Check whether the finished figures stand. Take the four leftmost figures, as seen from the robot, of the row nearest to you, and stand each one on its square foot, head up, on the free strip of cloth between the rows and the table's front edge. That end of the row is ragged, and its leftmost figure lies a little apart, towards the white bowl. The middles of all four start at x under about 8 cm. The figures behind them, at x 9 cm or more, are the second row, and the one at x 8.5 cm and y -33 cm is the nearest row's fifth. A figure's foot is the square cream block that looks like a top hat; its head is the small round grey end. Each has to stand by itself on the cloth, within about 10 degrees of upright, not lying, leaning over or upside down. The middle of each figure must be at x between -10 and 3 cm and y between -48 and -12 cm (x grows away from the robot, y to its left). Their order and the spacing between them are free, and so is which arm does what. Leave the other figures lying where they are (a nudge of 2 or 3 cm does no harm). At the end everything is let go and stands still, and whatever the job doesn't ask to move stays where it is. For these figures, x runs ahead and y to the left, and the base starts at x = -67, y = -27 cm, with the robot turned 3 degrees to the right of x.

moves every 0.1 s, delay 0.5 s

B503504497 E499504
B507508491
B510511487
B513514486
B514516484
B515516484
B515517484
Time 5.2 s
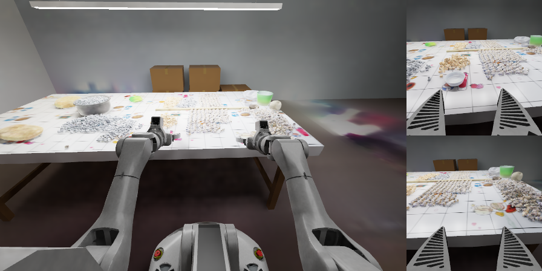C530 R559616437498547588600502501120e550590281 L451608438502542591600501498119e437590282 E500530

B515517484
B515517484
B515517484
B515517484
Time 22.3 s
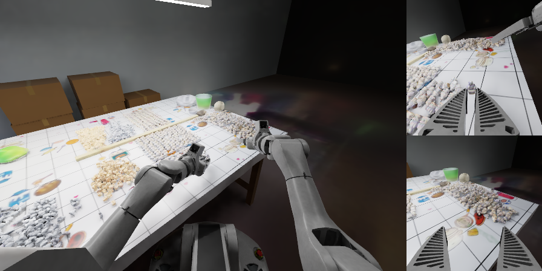C531 R561617437499547588600502500120e551591281 L505629410539546580586514450018e425593273 E500530

L497502500
L498501500
L499501500
hold
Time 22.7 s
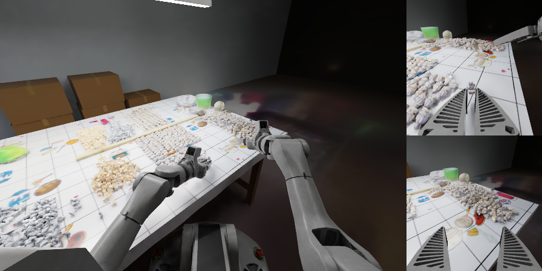C531 R561617437499547588600502500120e551591281 L506632409542545579588500453018e428595269 E500530

hold
L498506499
L497511499500499501500
L498511499
L500508499
L501503500501500500523
L501501500501500500523
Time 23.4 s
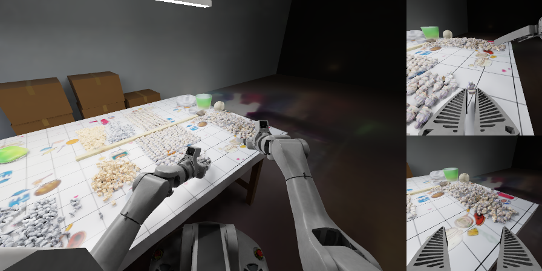C531 R561617437499547588600502500120e551591281 L506632409542545579588500453018e428595269 E500530

L501501500500500500514
hold
hold
hold
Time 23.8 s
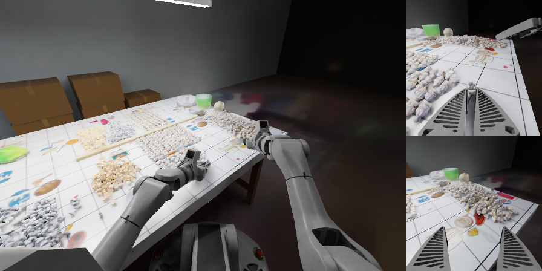C531 R561617437499547588600502500120e551591281 L505635409541545579589500454022e428596268 E500530

hold
hold
hold
hold
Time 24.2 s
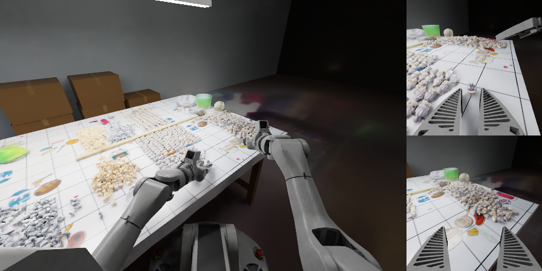C531 R561617437499547588600502500120e551591281 L505636409541545579589500454040e428596268 E500530

hold
L500499499
L499497498
L498494497
L497490496
L494487495503503506500
L493484494505507512500
L489482493508514524500
L484478495512519532500
L475478498516524539495
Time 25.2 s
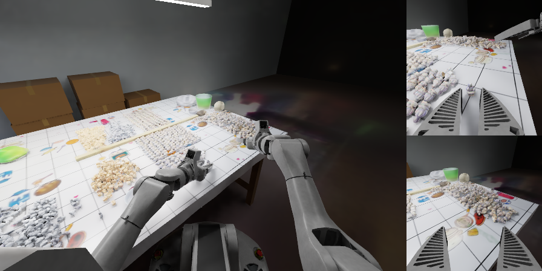C531 R561617437499547588600502500120e551591281 L506634408541545579588501453040e428595268 E500530

L470480499517528544495
L465481503518530545495
L464480506519531544500
L465484505519533543500
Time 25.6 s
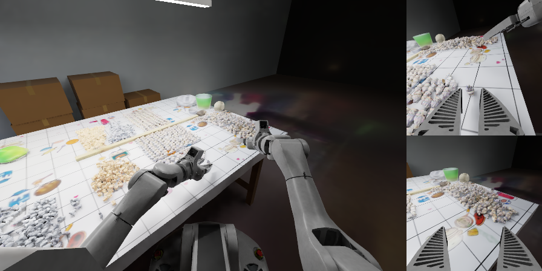C531 R561617437499547588600502500120e551591281 L504629404542549577578524442040e419590272 E500530

L466486504518534542500
L467491503517536541500
L468494503516537540500
L469498502516538540500
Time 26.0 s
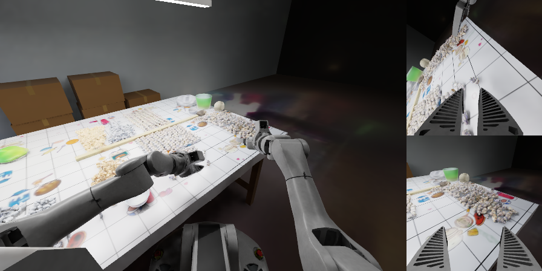C531 R561617437499547588600502500120e551591281 L496626401541557571521570432033e399568284 E500530

L472501501515538539500
L478505501514539537500
L482506501513540536500
L490507501511536530500
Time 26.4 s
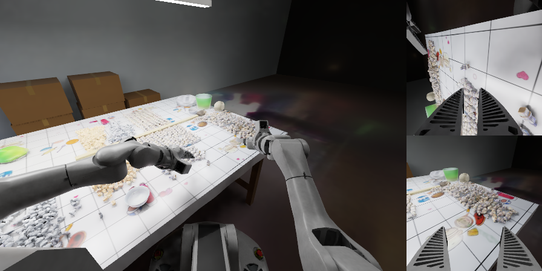C531 R561617437499547588600502500120e551591281 L484624401540564566447575460033e390548289 E500530

L496506501509531525500
L500504500506521516500
L502501500503513510500
L501501500501506504500
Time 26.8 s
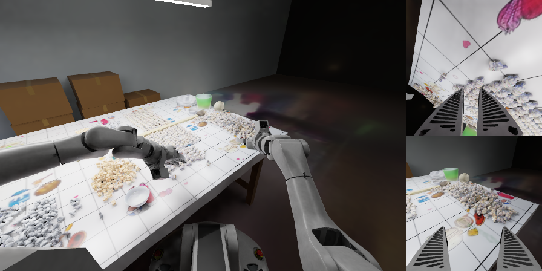C531 R561617437499547588600502500120e551591281 L473627401537571559408535516033e388537292 E500530

hold
hold
hold
hold
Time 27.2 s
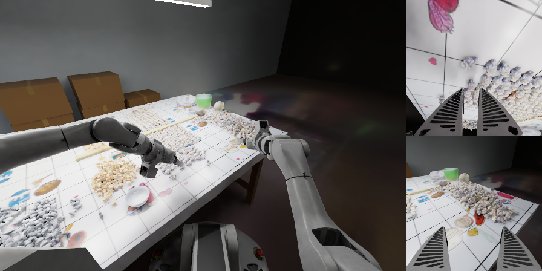C531 R561617437499547588600502500120e551591281 L471630402536576554415503553033e390533297 E500530

L501503501
L502506503
L504509504
L505510505
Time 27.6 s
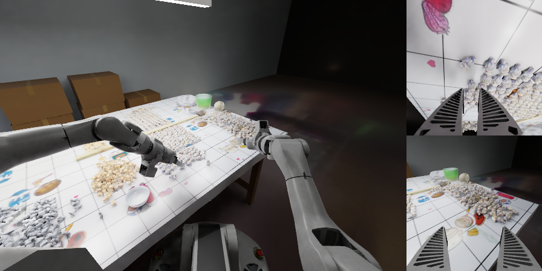C531 R561617437499547588600502500120e551591281 L471630402536576553417501555033e391533298 E500530

L506511504
L506510504
L505508503
L504507502
L503505500500500500495
